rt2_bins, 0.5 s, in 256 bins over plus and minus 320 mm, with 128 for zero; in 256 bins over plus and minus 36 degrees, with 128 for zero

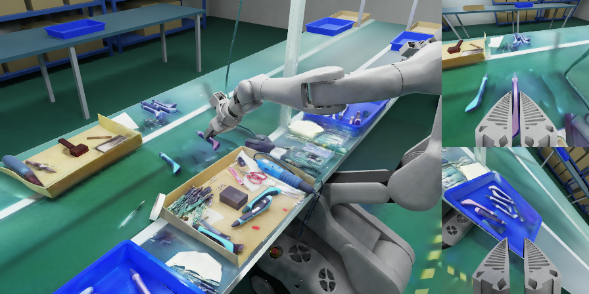R 286 -522 195, 56 -14 -82, 49 -74 46, 41. L 737 263 90, 64 -17 -75, -27 -96 0, 18. Camera -33 1182 792, 52 -67 -53, -79 -61 0

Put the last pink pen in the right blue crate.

0 128 128 128 128 128 128 167 128 128 128 128 128 127 255
